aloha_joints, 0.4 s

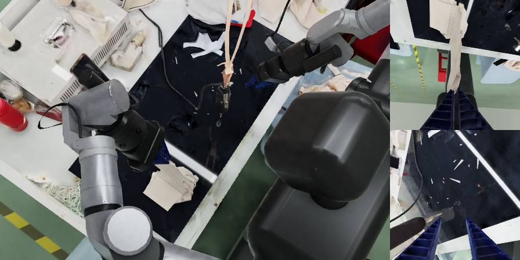R joints 12 -105 31 -129 -6 2 56, 274 -292 92, 50 37 -78, -54 -57 -61, 45. L joints -108 44 -88 -65 133 101 30, 328 80 273, -45 -8 -89, 23 -97 -3, 7. Camera 157 207 1226, 16 -23 -96, -83 -56 0
[-1.886, 0.767, -1.542, -1.139, 2.327, 1.759, 0.519, 0.07, 0.218, -1.838, 0.542, -2.244, -0.104, 0.030, 0.984, 0.43]

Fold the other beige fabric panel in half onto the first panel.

[-1.881, 0.730, -1.623, -1.159, 2.204, 1.789, 0.617, 0.00, 0.218, -1.838, 0.542, -2.244, -0.104, 0.030, 0.984, 0.44]
